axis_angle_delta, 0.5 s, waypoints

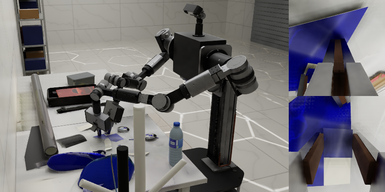R 572 28 23, 34 7 -94, 21 -98 0, 28. L 621 38 16, -11 -36 -93, 61 -76 22, 0. Camera 946 1676 849, -32 -88 -34, -94 34 0

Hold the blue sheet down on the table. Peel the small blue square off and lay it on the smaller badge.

right position: -2.7 -0.5 2.7; rotation: 0.44 -0.78 0.45 0.1; gripper: 2.4
left position: 0.0 0.0 0.4; rotation: 0.89 0.40 0.21 0.1
